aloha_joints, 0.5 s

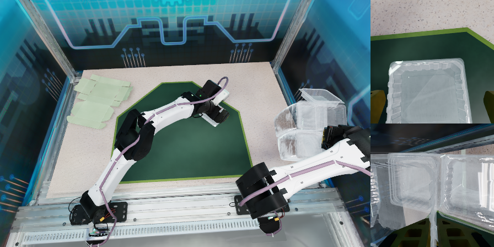R joints -76 55 66 -71 -38 35, 150 -472 262, 69 -23 -68, -69 6 -72, 5. L joints -49 141 121 -28 1 1, 409 -179 73, 42 -51 -75, -78 -63 -1, 92. Camera -136 -6 824, 53 -3 -85, -6 -100 0
[-0.863, 2.456, 2.105, -0.496, 0.015, 0.019, 0.99, -1.319, 0.958, 1.160, -1.244, -0.656, 0.613, 0.05]

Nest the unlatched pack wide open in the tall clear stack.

[-0.862, 2.448, 2.100, -0.488, 0.021, 0.019, 1.00, -1.384, 0.975, 1.033, -1.257, -0.580, 0.479, 0.00]
